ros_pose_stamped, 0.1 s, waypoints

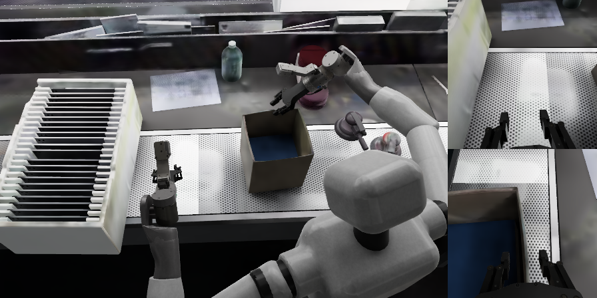R 597 -80 243, 13 70 -70, 97 -22 -5, 39. L 466 349 282, 78 -19 -59, -23 -97 0, 40. Camera -171 402 1333, 51 -19 -84, -35 -94 0
right_pose: {position: {x: 0.5968, y: -0.0801, z: 0.2434}, orientation: {x: -0.727, y: -0.566, z: -0.289, w: 0.260}}
right_gripper: {position: 0.0391}
left_pose: {position: {x: 0.4659, y: 0.3487, z: 0.2823}, orientation: {x: 0.887, y: -0.104, z: 0.448, w: 0.053}}
left_gripper: {position: 0.0402}

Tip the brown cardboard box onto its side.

right_pose: {position: {x: 0.5959, y: -0.0712, z: 0.2174}, orientation: {x: -0.724, y: -0.573, z: -0.279, w: 0.263}}
right_gripper: {position: 0.0401}
left_pose: {position: {x: 0.4662, y: 0.3494, z: 0.2830}, orientation: {x: 0.886, y: -0.103, z: 0.448, w: 0.052}}
left_gripper: {position: 0.0398}
